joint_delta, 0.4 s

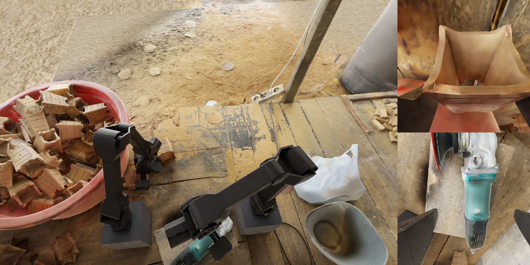R joints 109 83 57 -65 0 167, -76 -39 262, 0 -1 -100, -85 -53 1, 86. L joints -21 121 42 -23 -22 61, 225 247 69, -4 42 -91, -99 -11 0, 69. Camera -192 -24 1009, 56 -4 -83, -10 -99 -2

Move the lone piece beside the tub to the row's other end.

L319411571352494512459
